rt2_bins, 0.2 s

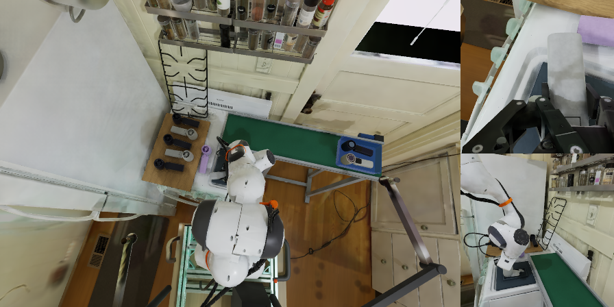R 359 69 65, -11 66 -75, 99 16 0, 39. Camera 132 -7 1152, 31 3 -95, 6 -100 -1

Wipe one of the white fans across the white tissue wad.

0 128 128 128 128 128 128 255
